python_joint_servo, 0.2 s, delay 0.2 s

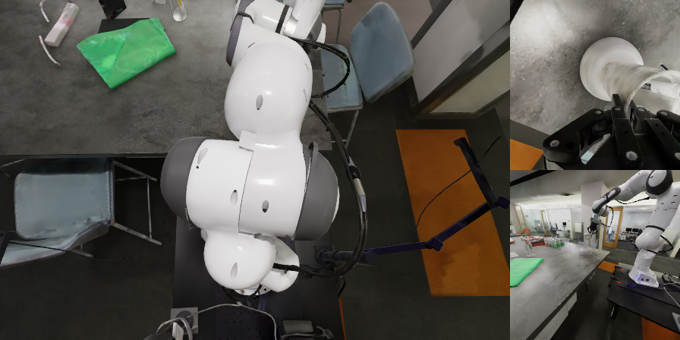R joints -38 -3 22 -122 14 127 34, 553 -118 224, 18 13 -98, 83 52 22, 10. Camera -14 -14 903, 31 -2 -95, -6 -100 0
arm.servo_j([-0.655, -0.057, 0.377, -2.133, 0.240, 2.209, 0.585])
arm.gripper.move(0.010)

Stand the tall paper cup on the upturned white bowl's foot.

arm.servo_j([-0.641, -0.018, 0.393, -2.077, 0.176, 2.206, 0.669])
arm.gripper.move(0.000)
